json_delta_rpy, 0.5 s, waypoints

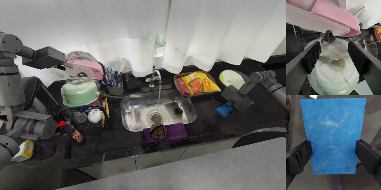R 445 -690 79, -4 11 -99, 95 31 0, 62. L 713 274 403, 42 -41 -81, -26 -91 33, 46. Base. Head -11 52. Camera 61 -12 892, 61 -13 -78, -20 -98 0

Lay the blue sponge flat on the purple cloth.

{"right": {"position": {"x": -28.1, "y": 184.1, "z": 0.9}, "rotation": {"roll": -0.1, "pitch": 0.3, "yaw": -10.1}}, "left": {"position": {"x": 0.0, "y": -0.1, "z": 0.2}, "rotation": {"roll": -0.1, "pitch": -0.1, "yaw": 0.0}}}
